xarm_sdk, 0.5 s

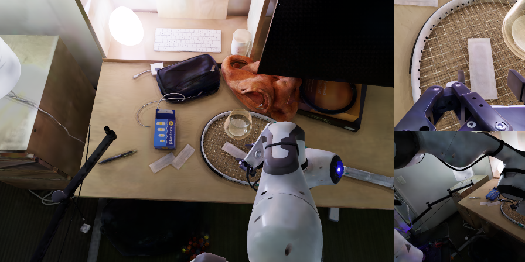R 690 57 47, 14 62 -77, 98 -20 2, 56. Camera 337 71 967, 36 16 -92, 40 -92 0
arm.set_servo_cartesian([689.8, 56.6, 46.5, 178.7, -39.8, 79.3])
arm.set_gripper_position(544)

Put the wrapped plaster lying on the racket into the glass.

arm.set_servo_cartesian([691.2, 57.5, 44.5, 179.0, -39.9, 79.1])
arm.set_gripper_position(542)
